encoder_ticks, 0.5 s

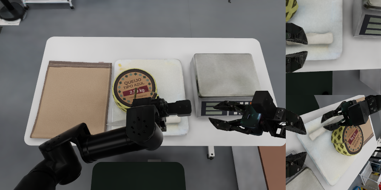R joints -35 -102 58 -126 -60 12 28, 366 -271 204, 34 61 -72, 87 -49 0, 44. L joints -41 6 -71 -102 -44 80 -84, 355 -105 80, 1 -31 -95, -100 -3 0, 18. Camera 170 -9 866, 37 0 -93, 2 -100 1
1650,888,2702,614,1363,2187,2365,44,1580,2121,1244,889,1544,2961,1089,18

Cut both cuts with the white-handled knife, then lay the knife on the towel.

1650,888,2702,614,1363,2187,2365,44,1553,2085,1259,950,1559,2943,1092,62
